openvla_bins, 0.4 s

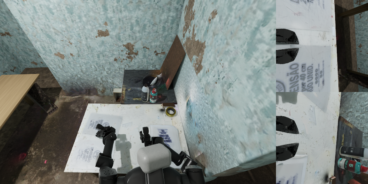R 52 392 1236, -11 -14 98, 99 -12 9, 24. L -455 470 1370, -76 35 55, 14 -73 66, 9. Camera 1353, 0 -67 -75

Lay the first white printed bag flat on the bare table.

128 128 128 128 128 128 68 121 132 124 128 123 122 0
